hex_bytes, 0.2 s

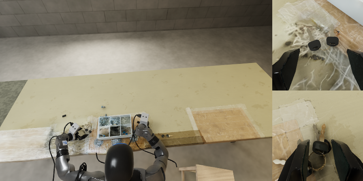R 42 941 502, 22 64 74, 96 -1 -27, 29. L -390 933 423, 49 64 59, 77 0 -64, 66. Camera 963, -2 76 65, 100 3 0

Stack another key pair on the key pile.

84080F7C88167FF7EDA458008008008008008002F6
